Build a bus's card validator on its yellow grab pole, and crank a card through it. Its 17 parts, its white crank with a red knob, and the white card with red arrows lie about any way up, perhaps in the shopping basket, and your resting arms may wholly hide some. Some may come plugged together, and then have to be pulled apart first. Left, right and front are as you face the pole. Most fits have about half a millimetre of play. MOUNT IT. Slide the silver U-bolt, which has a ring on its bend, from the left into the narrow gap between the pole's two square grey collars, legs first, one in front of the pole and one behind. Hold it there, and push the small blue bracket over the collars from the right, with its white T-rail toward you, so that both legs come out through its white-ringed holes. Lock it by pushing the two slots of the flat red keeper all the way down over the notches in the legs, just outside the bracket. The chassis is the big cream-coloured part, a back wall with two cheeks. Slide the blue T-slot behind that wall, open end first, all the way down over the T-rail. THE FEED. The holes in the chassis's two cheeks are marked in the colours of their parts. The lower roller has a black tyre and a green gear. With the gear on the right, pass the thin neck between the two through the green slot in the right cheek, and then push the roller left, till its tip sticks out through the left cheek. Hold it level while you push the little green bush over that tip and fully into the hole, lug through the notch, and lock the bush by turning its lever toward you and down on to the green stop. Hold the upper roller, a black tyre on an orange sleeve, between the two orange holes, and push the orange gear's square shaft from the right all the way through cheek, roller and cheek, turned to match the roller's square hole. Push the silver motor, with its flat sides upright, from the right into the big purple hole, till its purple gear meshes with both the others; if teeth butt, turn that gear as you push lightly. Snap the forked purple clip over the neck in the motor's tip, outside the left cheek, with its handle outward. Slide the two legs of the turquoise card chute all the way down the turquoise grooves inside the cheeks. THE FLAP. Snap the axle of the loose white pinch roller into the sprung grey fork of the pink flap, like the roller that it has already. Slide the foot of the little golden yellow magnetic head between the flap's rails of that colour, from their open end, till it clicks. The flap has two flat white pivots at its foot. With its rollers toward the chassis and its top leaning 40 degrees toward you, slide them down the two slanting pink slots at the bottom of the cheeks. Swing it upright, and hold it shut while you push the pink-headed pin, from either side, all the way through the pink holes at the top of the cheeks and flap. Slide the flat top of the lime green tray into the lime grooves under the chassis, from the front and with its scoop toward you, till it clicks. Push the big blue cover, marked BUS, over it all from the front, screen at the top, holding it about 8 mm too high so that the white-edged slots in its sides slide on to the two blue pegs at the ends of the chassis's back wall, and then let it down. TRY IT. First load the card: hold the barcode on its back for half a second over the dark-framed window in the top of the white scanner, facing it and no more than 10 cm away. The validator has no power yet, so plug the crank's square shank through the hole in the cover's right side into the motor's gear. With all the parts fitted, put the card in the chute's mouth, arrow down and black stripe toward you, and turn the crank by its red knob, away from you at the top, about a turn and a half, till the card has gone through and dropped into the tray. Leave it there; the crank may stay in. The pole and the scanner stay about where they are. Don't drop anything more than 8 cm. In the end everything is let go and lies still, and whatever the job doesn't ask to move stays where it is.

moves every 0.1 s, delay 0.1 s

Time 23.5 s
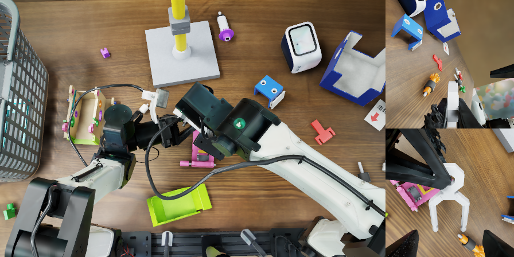C573 R510679304496595532553475581058 L503685311594515531527413458008

R504503499
R504503499
R504503499
R503503499
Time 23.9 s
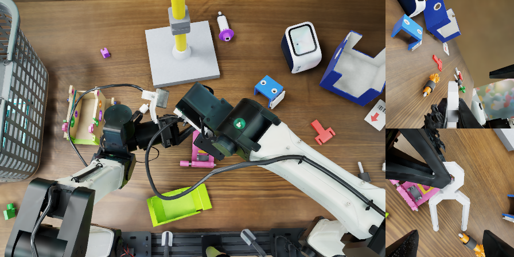C573 R510679304496595532554475581058 L503685311594515531527413458008

R502503499
R502503500
R502503500
R502502500
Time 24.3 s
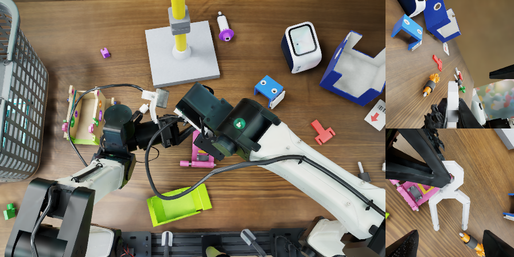C573 R510680304496595532554475580058 L503685311594514531527413458008

R502503500
R502502500
R502502500
R502502500
R502502500
R501502500
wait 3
R506489498500502505500 L496486507499497499493
R512478496500505509500 L491473514498494499493
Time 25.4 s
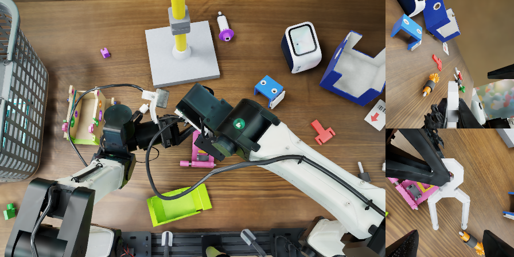C573 R511680303497595531554475580058 L503685310594515531527413458008

R516472495501507515500 L484467525497489496493
R517472497502508519500 L478468535496485494493
R513481497501507518500 L478480533493485495493
R510486497501506518537 L475486535490484494493
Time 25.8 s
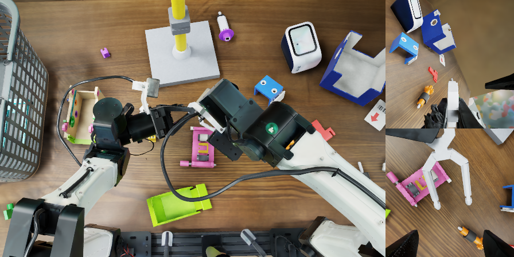C573 R518672303487592536564480575058 L498675317591511539527412461008

R510489496501506518537 L472487538490483493493
R509489495501505517518 L474489536491484493493
R509489495502505517500 L473494538490484492493
R508490496502504518500 L471499541489484492493
